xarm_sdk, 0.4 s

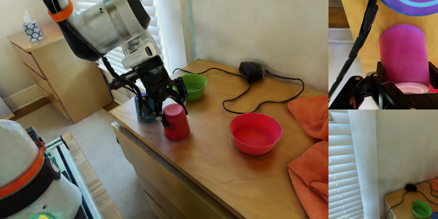R 358 -4 52, -1 -52 -85, 100 4 -4, 66. Camera 117 -385 434, 39 69 -61, 79 -59 -17
arm.set_servo_cartesian([358.3, -4.4, 52.4, -177.2, 31.4, 94.0])
arm.set_gripper_position(629)

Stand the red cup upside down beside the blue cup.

arm.set_servo_cartesian([360.0, -4.5, 51.4, -177.3, 31.1, 93.7])
arm.set_gripper_position(301)
